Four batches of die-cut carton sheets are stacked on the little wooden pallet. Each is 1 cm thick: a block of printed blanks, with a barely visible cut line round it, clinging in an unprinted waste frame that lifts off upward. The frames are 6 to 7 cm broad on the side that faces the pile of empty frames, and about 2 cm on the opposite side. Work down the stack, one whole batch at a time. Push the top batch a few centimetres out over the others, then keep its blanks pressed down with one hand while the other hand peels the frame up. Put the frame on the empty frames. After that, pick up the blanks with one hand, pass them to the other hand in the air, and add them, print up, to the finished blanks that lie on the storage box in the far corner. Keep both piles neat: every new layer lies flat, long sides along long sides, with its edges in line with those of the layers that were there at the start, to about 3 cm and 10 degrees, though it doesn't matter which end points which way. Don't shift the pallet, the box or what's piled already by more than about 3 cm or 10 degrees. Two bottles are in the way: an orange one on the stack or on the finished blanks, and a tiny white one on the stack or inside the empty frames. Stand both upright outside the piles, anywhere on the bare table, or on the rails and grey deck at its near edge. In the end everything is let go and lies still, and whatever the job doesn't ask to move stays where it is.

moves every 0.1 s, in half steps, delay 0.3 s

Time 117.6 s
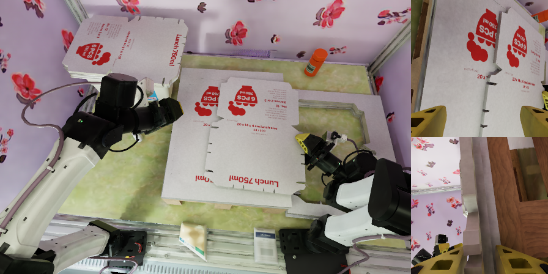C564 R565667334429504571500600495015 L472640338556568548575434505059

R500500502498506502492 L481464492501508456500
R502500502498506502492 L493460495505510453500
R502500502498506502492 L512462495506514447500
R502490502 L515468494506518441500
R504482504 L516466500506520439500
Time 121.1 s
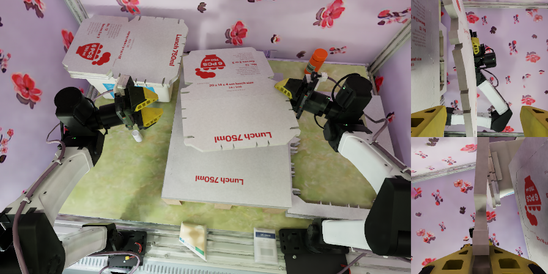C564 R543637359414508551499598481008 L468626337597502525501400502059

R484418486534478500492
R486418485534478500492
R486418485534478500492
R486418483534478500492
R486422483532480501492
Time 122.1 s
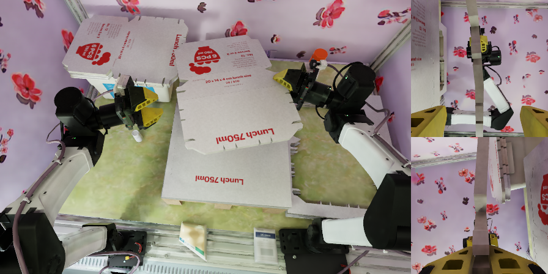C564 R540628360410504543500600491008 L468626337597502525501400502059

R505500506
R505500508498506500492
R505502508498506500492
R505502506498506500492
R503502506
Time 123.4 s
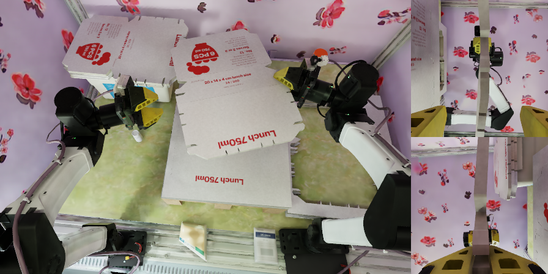C564 R539626359409501541500600497008 L468626337597502525501400502059

hold
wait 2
L521498506500502500500
L540496514
L556492520502504500500
L561482528
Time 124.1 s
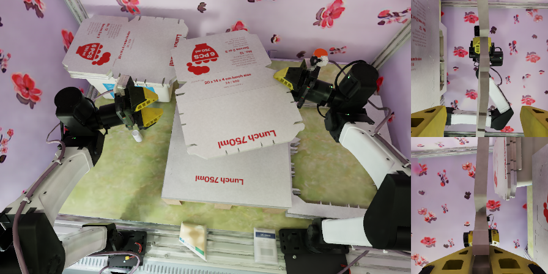C564 R539626359409502541500600497008 L468626337597502525501400503059

L558476532506498501500
L558476532506498499500
L547480529506496499500
L537484526504496500500
L520484520506494499460
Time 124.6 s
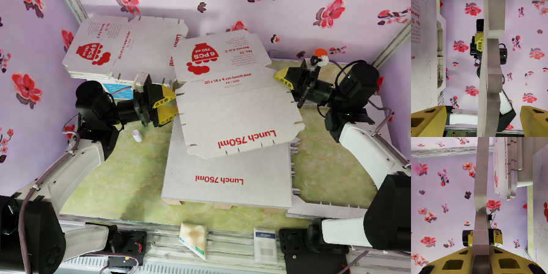C564 R539626359409501541500600497008 L480627339598503519502400504059

L510480517506494499460
L503482512506494499460
L503484510506496499481
L503488508504496500492
L503488508504496500492
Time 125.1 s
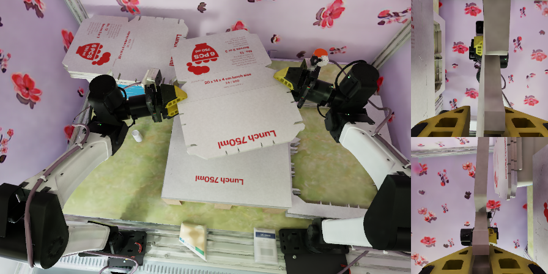C564 R539626359409502541500600497008 L485626342598503519502400504014

L503488508504496500492
R500500500498500500540 L503490508
R500500500500500500540 L503490506
R500502500502500500540 L501490506506496499492
R498508500504498498513 L498478504512498497492
R496510500504496498506 L496476502512498497492
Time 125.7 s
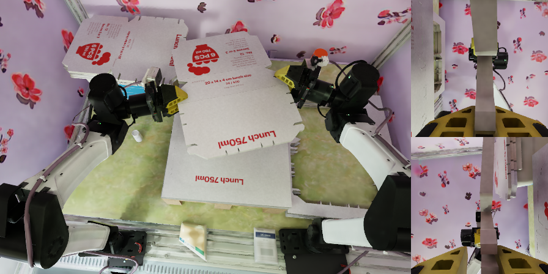C564 R540625359409501542499600495033 L486627343598504520503400506009

R496512500 L496474502514498497492
R496512500 L496474502514498497492
R496510500 L496474502514498497492
R527514507500506498500 L494466501514498495492
R556518516498514498500 L492460499513500493492
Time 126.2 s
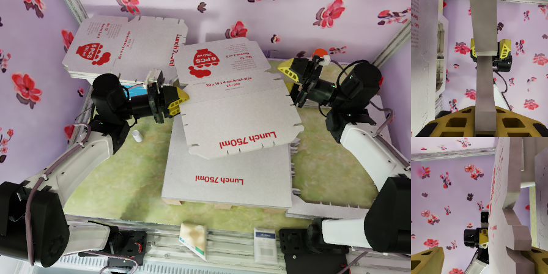C564 R540624359410501543499600496060 L486628343598505520504400509009

R580530518496524498500 L480446500513498487492
R598542518492532501500 L468432499514498482492
R570544511490524501500 L471436495516502484492
R556556496488522501495 L466442498519492488492
R553566486490522501495 L464452500517484494492
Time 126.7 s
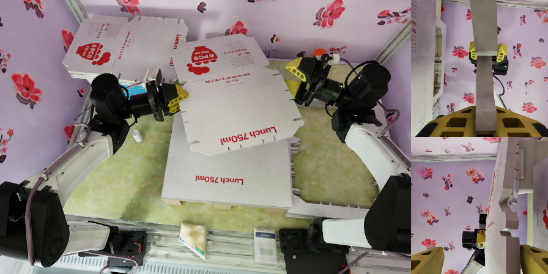C564 R547624360412500547500600501060 L485626345597503524501400509008

R554574482488524501500 L462458500514480497492
R565578483488526501500 L450458505514472497492
R562578481490526501500 L443456508514468497492
R558574480492526501500 L444458504514468499492
R558576478492526501492 L442458506516468498492
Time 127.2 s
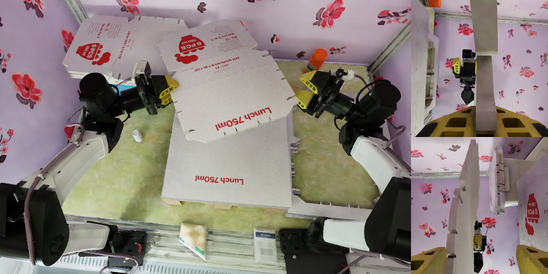C564 R558633358418501557501600499055 L479622350594499534496400507008

R560574478494526501492 L442460506516466500492
R558570480494526501495 L446458504518470500492
R558574478494526501495 L444452506518468502492
R558582478492526501495 L440448506520466502492
R552582480490524503500 L448442501522470502492
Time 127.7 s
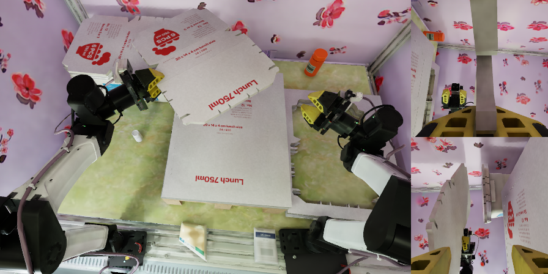C564 R568645352426502567501600498048 L468622356584500555495400507008

R543584487488520503500 L442434504526466503492
R535580490488516505500 L435428509528462503492
R527580493488514505500 L427422512531458505492
R521580494488510505500 L421414516533454505492
R514578495488508505500 L420404519535452504492
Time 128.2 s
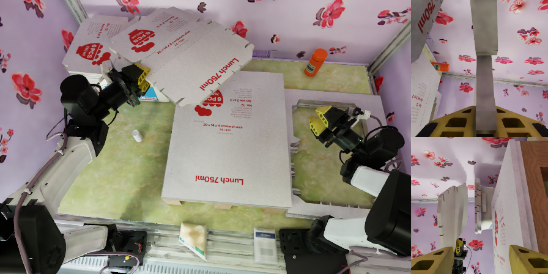C564 R576654348434502575503600500043 L458624363568504573495401511008

R512576497490508505500 L420394519537452504492
R510562495490508505500 L420384521539452506492
R510544495490508505500 L420372525541452508492
R510528495490508505500 L445366514543468506492
R510530495489508507500 L450366519547468507492
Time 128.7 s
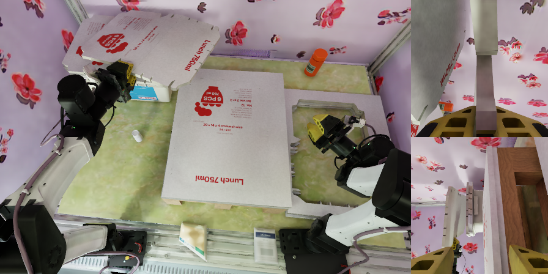C564 R578665347436503577503600499043 L443628371541511590496401514008

R510534495485508508500 L452374523547466507492
R510536495483508510500 L465408532545476505492
R510534497483506510500 L474432537545486505492
R508528499485506508500 L489426531547496503492
R506520501489504507500 L504430518543506504492
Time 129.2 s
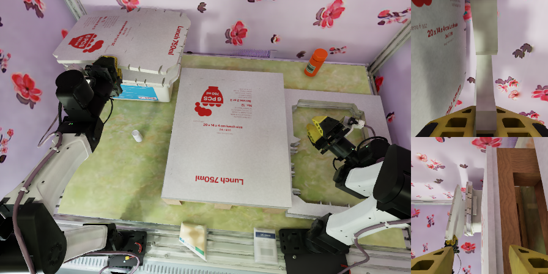C564 R578665347436502577505600501043 L430628376515514598497401514008

R504512502492502505500 L511436505536508502492
R504506502 L512440501534510500492
R502502502 L512456499528510501492
L512466495524510501492
L511474493520510502492
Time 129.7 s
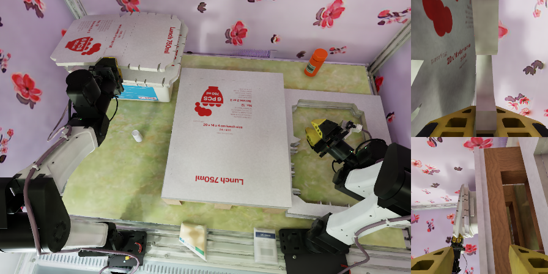C564 R579669346437505578501600495043 L427635382508515599499401515008

L512480495516510502492
L512482495516510502492
L513486493512510501492
L515490490508510501492
L517496488504510502492
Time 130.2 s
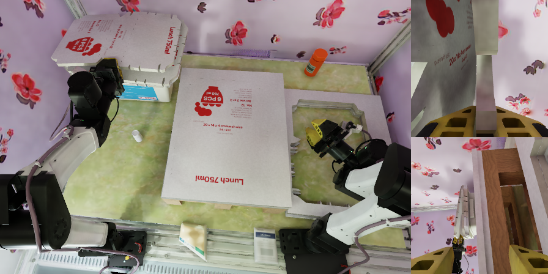C564 R579669346438505578501600494043 L427636382508514599499401514008

L517500486502512502492
L518506482498512502492
L518506484498512502522
L518504484498512502522
L518504484498512500517
L518504484498512500500
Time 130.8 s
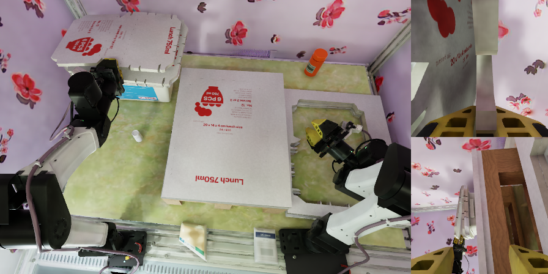C564 R579669346438505578500600494043 L427636382508514599500401514010

L518504484498512500500
L518504484498512500500
L516504484498510500500
L514504484498508500500
L511502489500506500500
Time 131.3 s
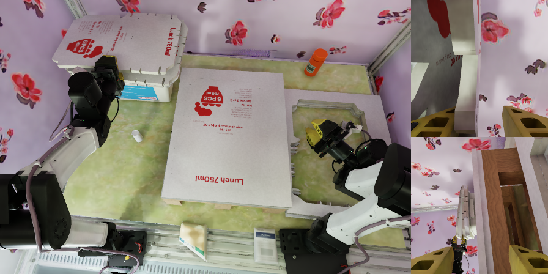C564 R579669346438505578500600494043 L427636382508514599501401514030

L505502493
L502504498
hold
hold
hold
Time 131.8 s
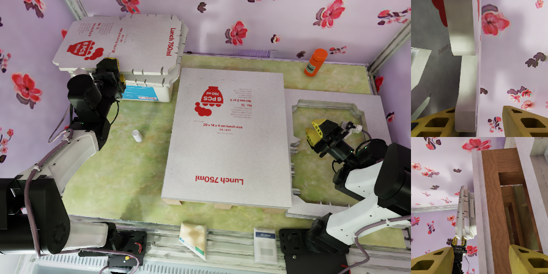C564 R579669346438505578500600494043 L429637380512514598501401514030

L498502504482500502509
L499502508466500504509
L499498512452500505513
L501492514446500506508
L501504508440498506512
L498526504432498507508
L496560496424498506507
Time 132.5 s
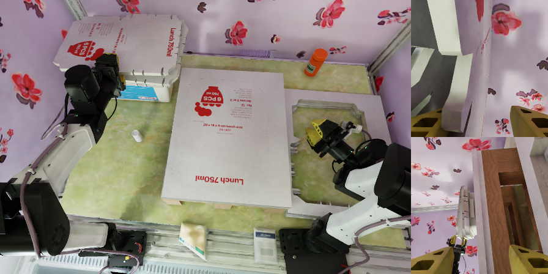C564 R579669346438505578500600494043 L429635381512527596503404527045

L495586490416498507500
L493596475414496507500
L492592461416496509500
L489586431426496508500
L486582405435496509500
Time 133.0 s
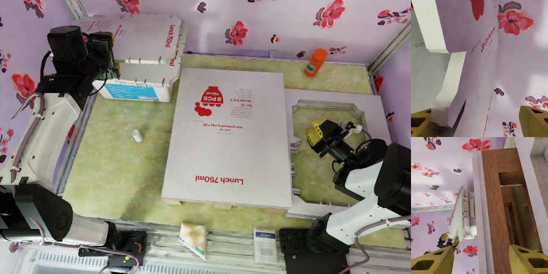C564 R579669346438505578500600494043 L429627383512551585506414551057

L484574387447496508500
L483548381460494506500
L482540385468494505500
L497560400465506514500
L512584420462518522500
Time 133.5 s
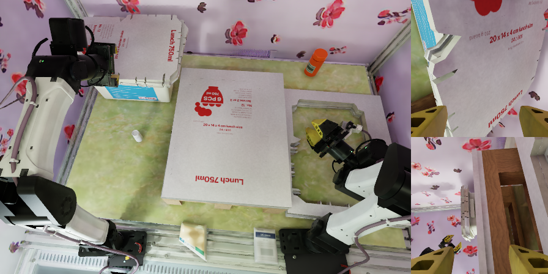C564 R579669346438505578500600494043 L429632374512571569508430571057

L527606437457530531500
L538608444459536534500
L541600447462540536500
L537594448466540538500
L533588448468540540500
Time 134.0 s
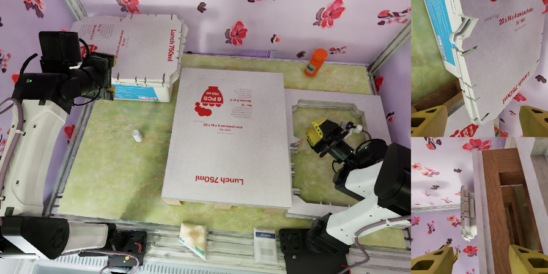C564 R579669346438505578500600494043 L433630363513572568522430569057

L533588446468540542500
L533586448470542543500
L533586448470542543500
L531586446472542543500
L529586449472542543500
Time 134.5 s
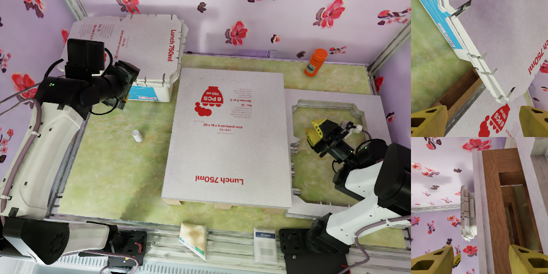C564 R579669346438505578500600494043 L444635359518576563553439559057

L527586449474542543500
L527584453477542545500
L527584453477542545500
L527582455479542545500
L526582459479542545500
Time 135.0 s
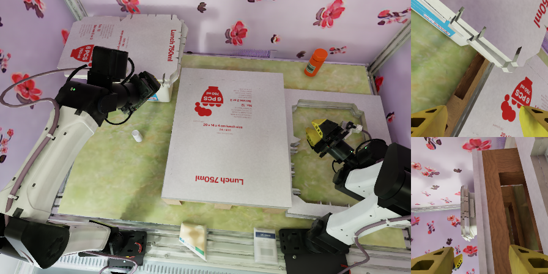C564 R579669346438505578500600494043 L455640355521579558579451538057

L524586459479542546500
L524590463479544546500
L522596463479544546500
L521604468477540547500
L517610472477534545500
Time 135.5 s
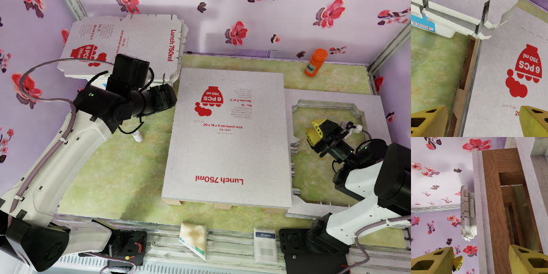C564 R579669346438505578500600494043 L466642350523580555594466510057

L506602477478522537500
L496602480477510531500
L490598483476502525500
L490596485476498523500
L490596485476496521500
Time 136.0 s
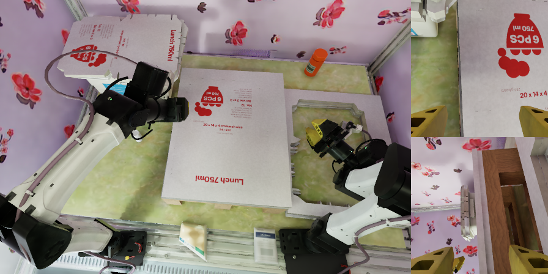C564 R579669346438505578500600494043 L473647347524583551597481486057

L490596485476494521500
L488596483476494519500
L488594483476494519500
L488592483476494519500
L486584483476494519500
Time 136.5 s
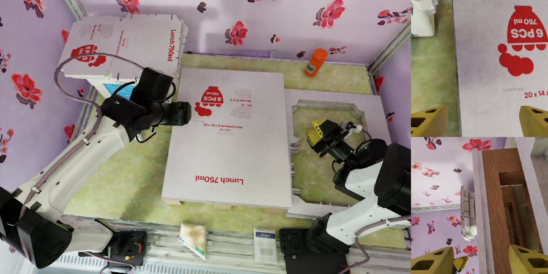C564 R579669346438505578500600494043 L475651347523583551597483483057

L484580482476492519500
L482580482474492519500
L480580480474492519500
L480580480474492519500
L480580480474492519500
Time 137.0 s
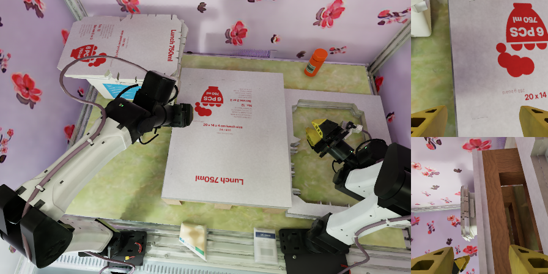C564 R579669346438505578500600494043 L476653347524582552597483482057

L482572480476494519500
L484552480479494514500
L484530480485496510500
L486514481488496505500
L491508487492498503500
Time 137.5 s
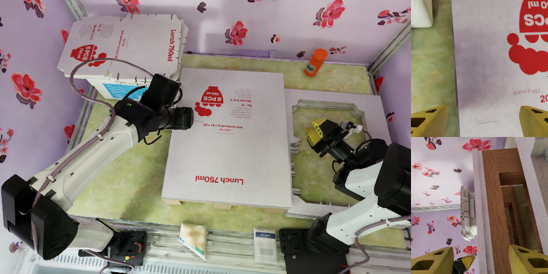C564 R579669346438505578500600494043 L475661347519586547598487484057

L495504492
hold
hold
hold
L502498502
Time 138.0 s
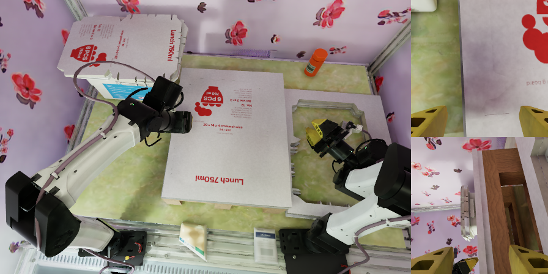C564 R579669346438505578500600494043 L473663344515589542599490487057

L502496504
L502498504
L502498504
L502498502
L502496502
L502498502
L504508502
L506520501
L508530501
L510538501
L524524503
L539508506506500497500
L553494506507500489500
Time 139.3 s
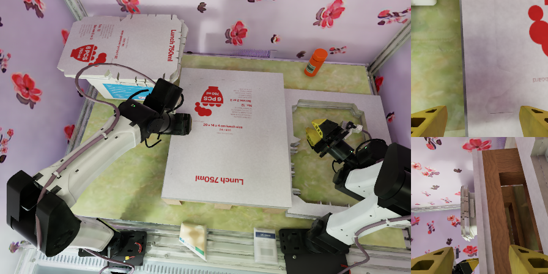C564 R579669346438505578500600494043 L473666343514590541599491487057

L561488504504500483500
L573484504503500476500
L591478502503502468500
L611478500503504468500
L628478496503510470500
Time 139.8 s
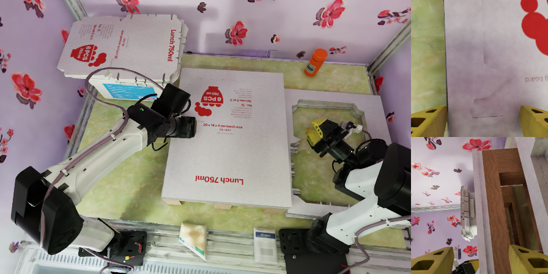C564 R579669346438505578500600494043 L477668343513590541599490489057

L642478495503514470500
L644478491501514472500
L616478494501512472500
L590476495501512474500
L548480497502510480500
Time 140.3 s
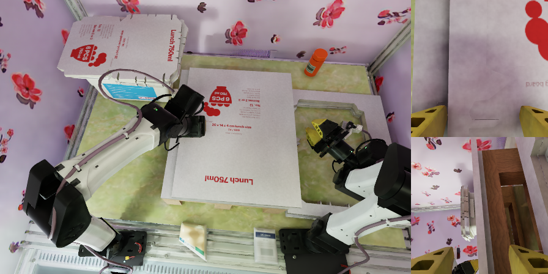C564 R579669346438505578500600494043 L485669343513589543599488493058

L524480499503512486500
L512482501503512488500
L512482499503512488500
L504484500503512490500
L498484498503510494500
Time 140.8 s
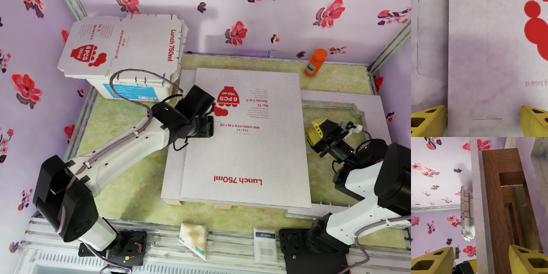C564 R579669346438505578500600494043 L490669343515589542599487493058

L492484499504510496500
L486484499506508497500
L482484500506508497500
L478484498506506499500
L474484501504506502500
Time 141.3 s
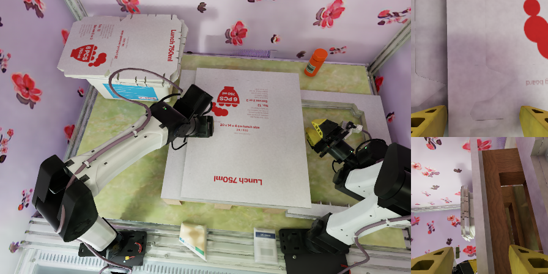C564 R579669346438505578500600494043 L490669343517590541598486490058

L476486501504506502500
L480486500504506502500
L484486498504504502500
L486486497504504500500
L485486496
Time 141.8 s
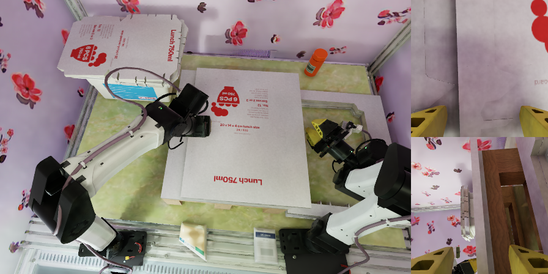C564 R579669346438505578500600494043 L488669343517590541598486489058

L487486495
L488486497
L492486499
L498488500
L500490498
L502496498
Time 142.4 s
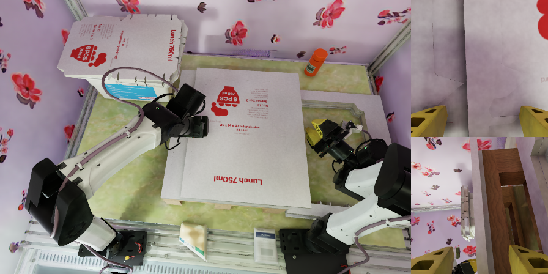C564 R579669346438505578500600494043 L486668343517590541598487488058

hold
hold
hold
hold
R496500498 L504470502508500495500
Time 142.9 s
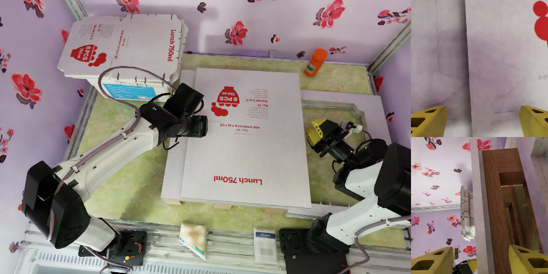C564 R579669346438505578500600494043 L486667343518589542598487487058

R490500497500498500500 L506438503515500488500
R483500496500496500500 L508412503522500484500
R479500494500494500500 L538418500521512488500
R473500493500492500500 L568440499518524496500
R477500492500494500500 L571464503512524501500
R477500492500494500500 L587482501511530505494
R477500490500494500500 L591504500507530511494
R477500490500492500500 L593512502505532514500
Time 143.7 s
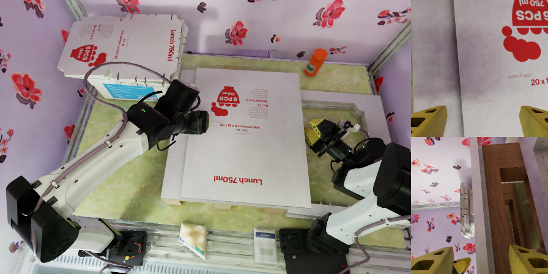C564 R577669346436505576501600494043 L489654342526583550596482480058

R477500488500492500500 L599512500505534514500
R477500488500492500500 L597508500505534514500
R477500488500492500500 L592508496505534514500
R477500488500494500500 L594514492504536516492
R479500488 L595520488504536518492
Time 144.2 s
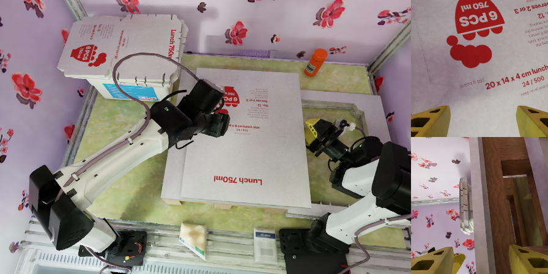C564 R574669346433505574501600494043 L505653341532582548591487461052

R481500488 L591522488502534518500
R481502488 L593526486502536518500
R479502488 L593528484502538518500
R481502490 L575528486502532516500
R485502492 L555544484499524514495
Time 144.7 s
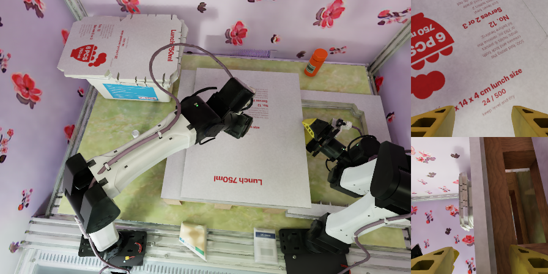C564 R571669346431505572501600495043 L522653340537582545582495442045

R487500493 L537558486497516512495
R487502493 L525568491497510508500
R489502491 L523578493497508506500
R491502491498502500460 L521586494496506504500
R495502490498502500460 L526582497
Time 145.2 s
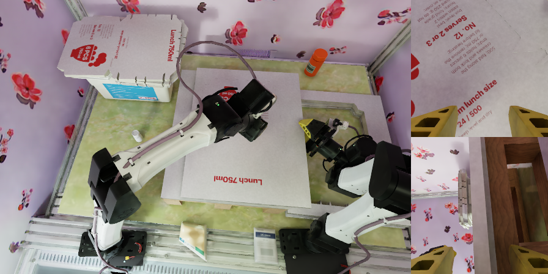C564 R569669346430505571502600495043 L532655339538583541572501431040

R495502492498500500480 L530566501
R493502493496500502491 L532554503
R493502493496500502491 L530540503
R495502492496500502491 L530534501
R495498492 L526532499
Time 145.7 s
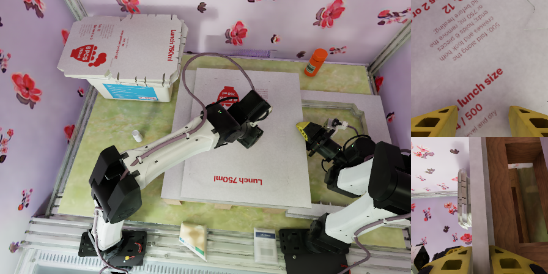C564 R568669346430505572503600496009 L531666338536585539571502430040

R496496496 L524534497
R498486498498500504491 L524534497
R498476500500500504491 L524536495
R498464500502498504491 L520530496
R498454500505498506491 L514526495
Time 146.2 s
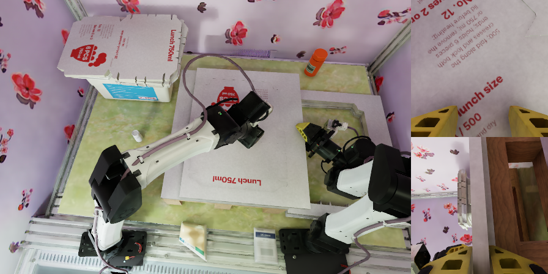C564 R568669345431505572503600496009 L532666339537584540571502430040

R500444502505498506491 L505528493497502506500
R500440502507498507491 L499530494495500509500
R500450504505498508491 L497522494497500506500
R501456506501498510491 L495522494495500507500
R501454506501498510491 L493522493495500507500
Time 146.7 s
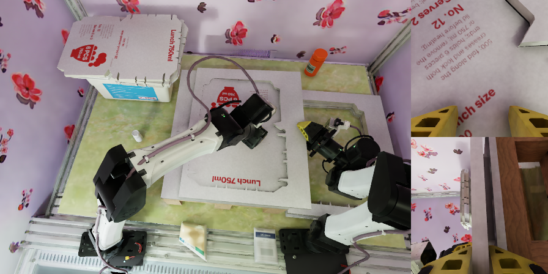C564 R568665345431504573504600498009 L535667339539582541571501429040

R501448506503498510491 L493522493495500507500
R501446506503496510491 L491522493495500507500
R501446506503496512491 L491522493495500507500
R501448508503496512491 L491522493495500507500
R501448508503494512491 L491516493495500507500
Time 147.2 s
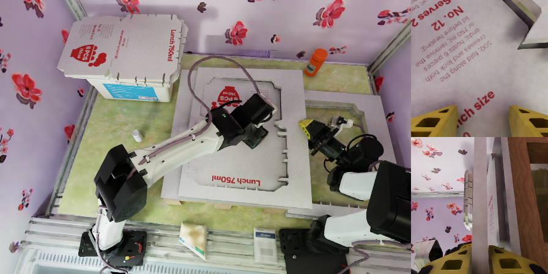C564 R568662344432504573505600499009 L536667339540582541570501429040

R501450508503494512491 L491512493495500507500
R501456508503494510491 L491510493495500507500
R501458508508494503491 L491510493495500507500
R501458508510494501491 L491510493495500507500
R501460508512494501491 L491510493495500507500
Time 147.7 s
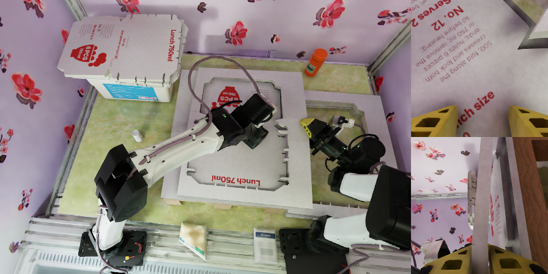C564 R568660344432503574501600497009 L536668339540582541570501429040

R501460510510494501491 L489510491495500507500
R501466506510496499491 L489510491495500507500
R500476502510496499491 L489510491495500507500
R500486500508498497491 L491508493496500504500
R500494500 L491508495
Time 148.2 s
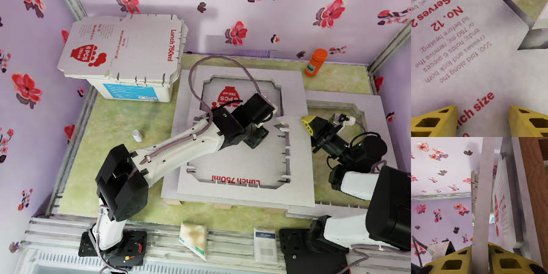C564 R568657345431501573499600498009 L536668339540582541570502429040

L493508495
R504504504 L493508495
R504504504 L493508495
R502504504 L493508495
R502504504 L493506495
